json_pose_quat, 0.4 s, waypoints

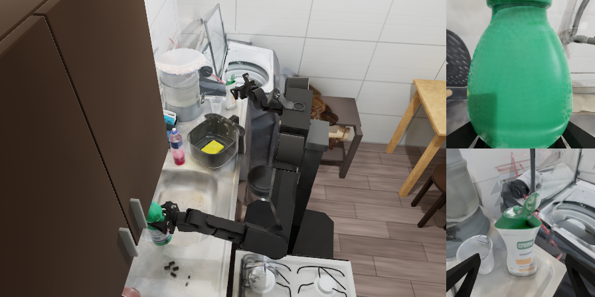R 439 -433 325, 72 -62 -30, -65 -76 0, 99. L 585 499 349, 99 6 -12, 6 -100 3, 60. Base. Camera 156 1113 1470, 16 -67 -73, -97 -24 0
{"right": {"position": [0.439, -0.433, 0.325], "rotation": [0.204, 0.757, -0.281, 0.553], "gripper": 0.099}, "left": {"position": [0.585, 0.499, 0.349], "rotation": [0.011, -0.747, -0.033, -0.664], "gripper": 0.060}, "base": [0.000, 0.000, 0.000]}

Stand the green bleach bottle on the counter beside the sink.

{"right": {"rotation": [0.204, 0.757, -0.281, 0.554]}, "left": {"position": [0.543, 0.616, 0.350], "rotation": [0.119, -0.730, -0.147, -0.656], "gripper": 0.021}}
